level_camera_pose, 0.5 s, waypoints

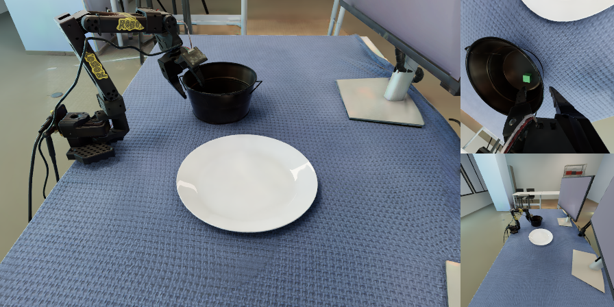R -94 310 609, 17 98 9, -77 19 -61, 41. Camera 388, -1 63 78, 100 2 0
R477578402517598509423519439041

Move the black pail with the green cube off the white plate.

R475574401513599506422514439042
